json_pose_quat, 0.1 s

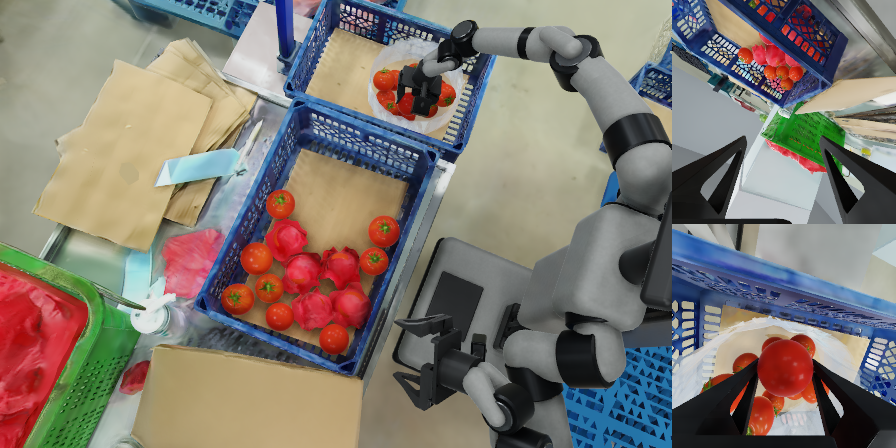R 456 -359 153, 14 29 -95, 95 23 21, 61. L 279 266 552, 78 1 -63, -35 83 -43, 89. Camera 366 327 1448, 10 -23 -97, -92 -40 0
{"right": {"position": [0.456, -0.359, 0.153], "rotation": [0.034, -0.601, -0.782, -0.159], "gripper": 0.061}, "left": {"position": [0.279, 0.266, 0.552], "rotation": [0.413, -0.264, 0.863, -0.122], "gripper": 0.089}}

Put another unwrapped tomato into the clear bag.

{"right": {"position": [0.458, -0.356, 0.127], "rotation": [0.034, -0.606, -0.778, -0.162], "gripper": 0.059}}
